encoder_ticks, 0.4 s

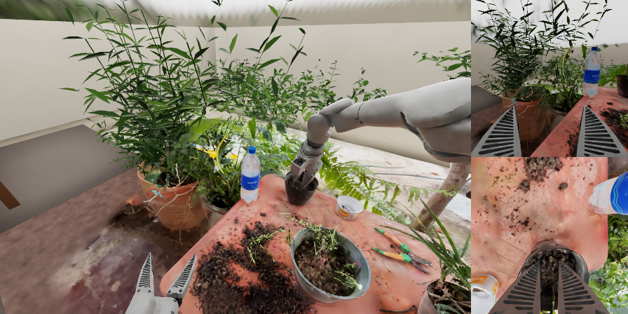R joints 49 -23 -138 -46 17 23 49, 700 -261 130, 23 -2 -97, 73 67 16, 30. L joints 112 1 3 -121 3 -23 3, 357 209 137, 99 0 -14, 0 -100 0, 119. Base. Camera 49 24 685, 84 0 -54, 0 -100 0
2601,1782,477,1525,2237,2309,2609,30,3326,2055,2085,675,2077,1781,2086,119,0,0,2048

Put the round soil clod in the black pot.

2628,1772,477,1504,2240,2307,2624,31,3326,2055,2085,675,2077,1781,2086,119,0,0,2048
